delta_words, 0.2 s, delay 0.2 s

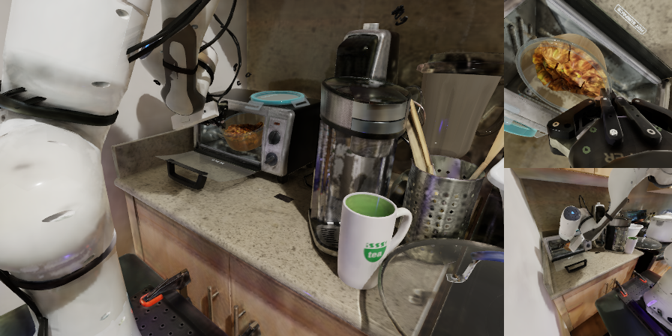R -98 270 980, 42 70 57, -90 37 22, 6. Camera 407, 0 40 92, 100 0 0

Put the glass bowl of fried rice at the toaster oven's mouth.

R left 5 down 15 away 5 tipnear 1 close 6
